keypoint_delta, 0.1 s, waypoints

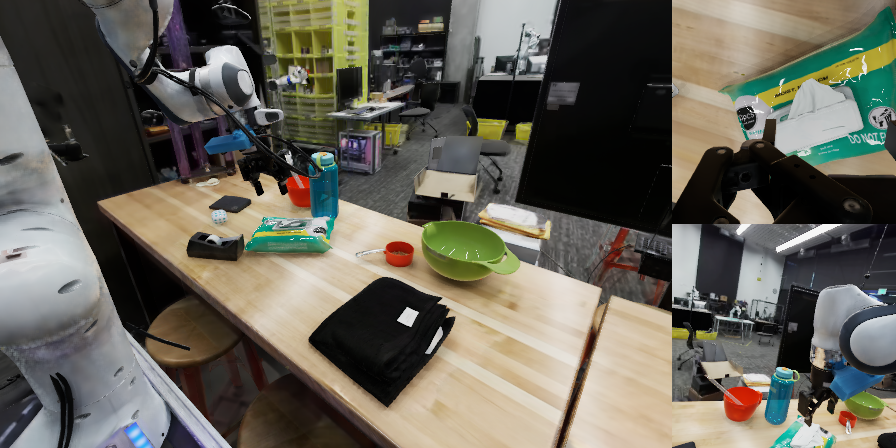R -173 334 811, 23 97 -5, -84 23 49, 81. Camera 497, -1 47 88, 100 2 0

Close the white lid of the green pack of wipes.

R503483502512496504500501511
